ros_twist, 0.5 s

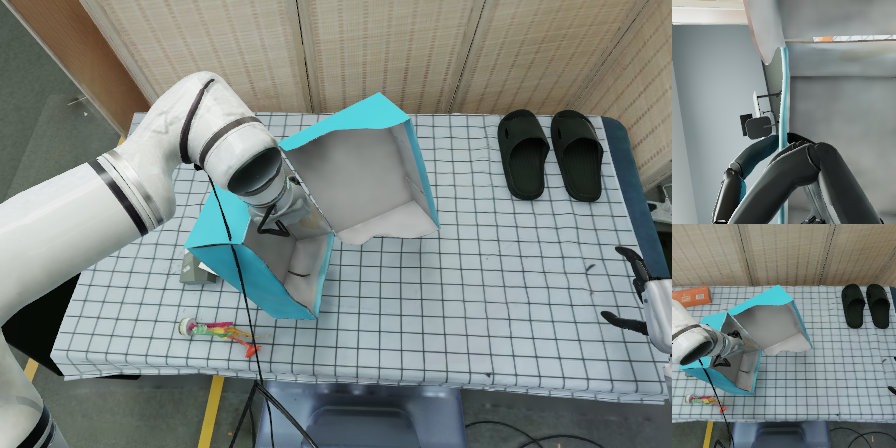R 325 -423 227, 56 51 -66, 76 0 65, 105, tips -30 65 141, -36 157 141, -34 81 86, -46 80 70, -60 81 56. L 443 180 365, 43 85 -31, -20 -25 -95, 4, tips 24 96 106, 52 105 132, 45 79 82, 56 80 65, 68 77 50. Camera 144 0 879, 40 7 -91, 3 -100 -6

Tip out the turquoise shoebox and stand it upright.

right_twist: {linear: {x: 0.000, y: 0.000, z: 0.000}, angular: {x: 0.00, y: 0.00, z: 0.00}}
right_gripper: {position: 0.105}
right_thumb: {thumb_x: 0.000, thumb_y: 0.000, thumb_z: 0.000}
right_index: {index_x: 0.000, index_y: 0.000, index_z: 0.000}
right_middle: {middle_x: 0.000, middle_y: 0.000, middle_z: 0.000}
right_ring: {ring_x: 0.000, ring_y: 0.000, ring_z: 0.000}
right_little: {little_x: 0.000, little_y: 0.000, little_z: 0.000}
left_twist: {linear: {x: 0.018, y: -0.063, z: -0.100}, angular: {x: -0.45, y: 0.03, z: 0.02}}
left_gripper: {position: 0.000}
left_thumb: {thumb_x: 0.000, thumb_y: 0.000, thumb_z: 0.000}
left_index: {index_x: 0.000, index_y: 0.000, index_z: 0.000}
left_middle: {middle_x: 0.000, middle_y: 0.000, middle_z: 0.000}
left_ring: {ring_x: 0.000, ring_y: 0.000, ring_z: 0.000}
left_little: {little_x: 0.000, little_y: 0.000, little_z: 0.000}
